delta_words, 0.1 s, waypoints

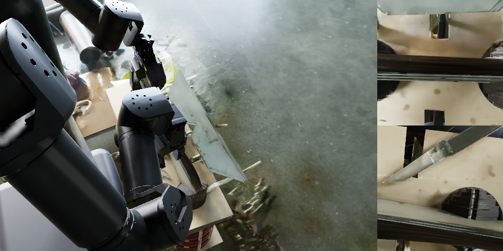R -55 865 449, -4 100 2, 85 2 53, 37. L -131 885 723, 0 100 0, -91 1 -41, 65. Camera 974, 0 84 55, 100 0 0

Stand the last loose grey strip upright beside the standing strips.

R left 34 down 5 away 17 tipaway 1 ccw 12 tipleft 3 close 7 L right 3 down 33 away 8 tipaway 1 open 5
